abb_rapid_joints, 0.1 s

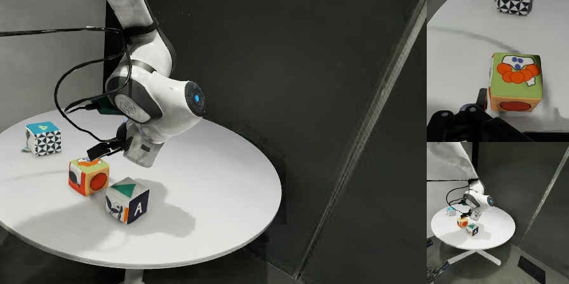R joints -10 29 0 -118 58 122 39, 558 55 138, 4 73 -68, 100 -4 1, 84. Camera 97 -468 534, 82 40 -42, 51 -83 20
MoveAbsJ [-10.3,29.4,0.0,-118.3,58.2,122.4,39.3], vmax, fine, tool0;
g_MoveTo 83.7;

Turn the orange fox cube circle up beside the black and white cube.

MoveAbsJ [-8.7,29.5,0.7,-120.5,60.2,126.9,39.8], vmax, fine, tool0;
